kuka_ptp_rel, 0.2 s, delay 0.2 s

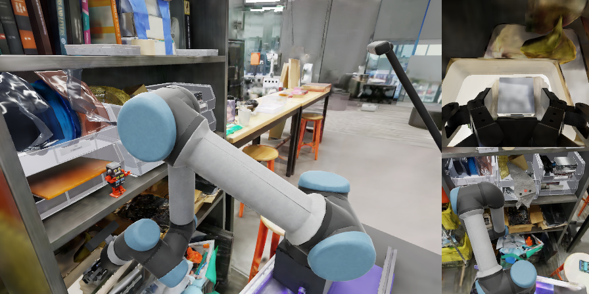R joints -148 -32 118 -222 -96 6, 480 425 158, 66 28 -70, 40 -92 0, 66. Camera -145 532 769, 63 -68 -38, -73 -68 0

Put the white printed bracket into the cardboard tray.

PTP_REL {A1 0.20, A2 -0.90, A3 1.80, A4 -0.87, A5 -0.14, A6 0.14}
GRIP(65.8)
